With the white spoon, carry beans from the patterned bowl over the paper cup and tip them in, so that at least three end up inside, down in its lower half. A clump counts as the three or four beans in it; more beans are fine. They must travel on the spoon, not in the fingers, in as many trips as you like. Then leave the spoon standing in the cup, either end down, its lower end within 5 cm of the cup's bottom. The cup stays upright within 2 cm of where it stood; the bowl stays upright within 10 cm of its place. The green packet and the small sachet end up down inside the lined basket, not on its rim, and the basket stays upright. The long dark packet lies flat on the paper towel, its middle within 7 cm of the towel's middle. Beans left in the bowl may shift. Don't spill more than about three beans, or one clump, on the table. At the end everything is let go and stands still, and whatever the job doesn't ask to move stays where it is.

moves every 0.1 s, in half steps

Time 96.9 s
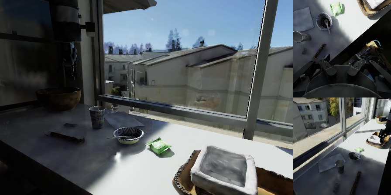C513 R440516379503600500531499405085

R504518511502496495460
R508536521503494490460
R516574541507486480460
R520606559511482472490
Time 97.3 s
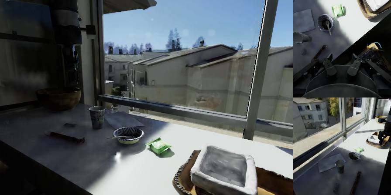C513 R441519381507600501534499406062

R526634576514476465476
R528652586517474461491
R530662591519472459500
R529668594521470458500
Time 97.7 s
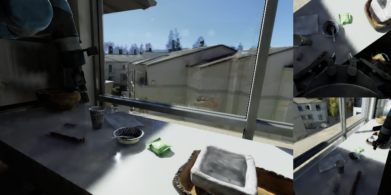C513 R446536392522597510543500410045

R529670594522470457500
R526670593525470459500
R525666589526470460500
R524660585525472463500
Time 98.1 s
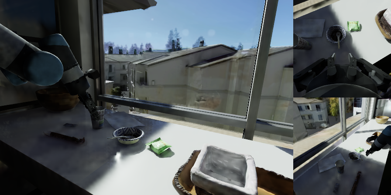C513 R450556404537590524554500416045

R517634568520476469500
R512610555518480474500
R506576534511486483500
R501548519507492491500
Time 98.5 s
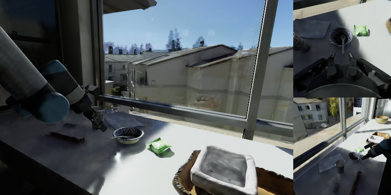C513 R452569412544583534561500421045

R498530507503496497500
R496518501
R496512500
R495508498
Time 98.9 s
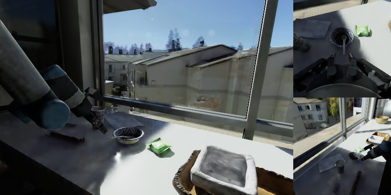C513 R453572413545582536562500422045

R497506497
R497504497
hold
hold
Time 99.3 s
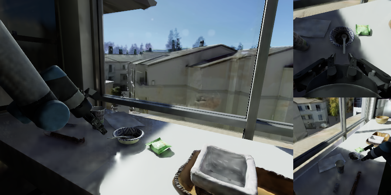C513 R452573412545582536562500422045

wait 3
R514512503
R529528508
R542546514499502498500
R553558521
R549558522
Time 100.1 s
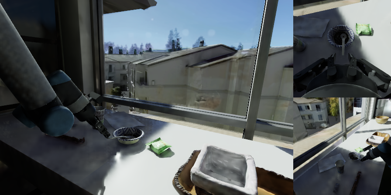C513 R456577413545582535562500421045

R545554522
R532540516
R521526511
R514514508502502499460
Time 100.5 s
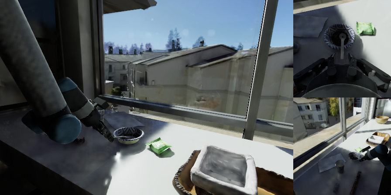C513 R460583415545582535562499421045

R508506505502502499460
R506502504502502499460
R503500503
R503498501500500500471
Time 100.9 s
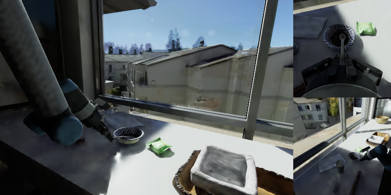C513 R460584416545582535561500421012

R503498501500500500486
R500498500500500500490
R500498500500500500490
R499498498500500500490
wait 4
R491478504493500509490
